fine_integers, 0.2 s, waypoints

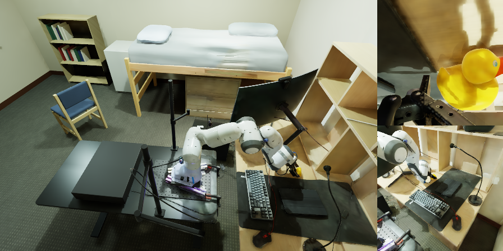R 784 118 29, 71 -18 -69, 24 97 0, 88. Camera 50 -756 1233, -7 73 -68, 99 10 0
78381,11831,2881,2838,23125,-1227,8820

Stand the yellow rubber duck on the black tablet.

79226,11808,2054,2613,23106,-1201,8814
